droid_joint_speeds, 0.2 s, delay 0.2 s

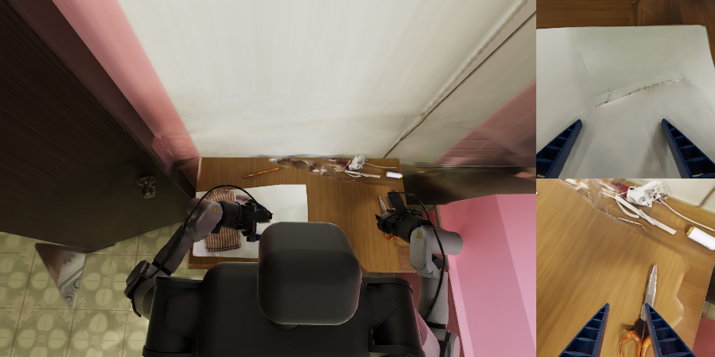R joints 16 -35 -21 -116 126 -71 57, 304 -369 75, 47 20 -86, 43 -90 2, 41. L joints -12 31 -28 -95 -108 -64 -17, 273 47 12, 2 -71 -71, -100 -2 0, 89. Camera 41 23 1220, 32 2 -95, 2 -100 -1

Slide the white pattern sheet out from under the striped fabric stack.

[-0.55, -0.11, 0.75, 0.03, 0.00, -0.08, -0.77, 0.58, 0.00, 0.00, 0.00, 0.00, 0.00, 0.00, 0.00, 0.11]
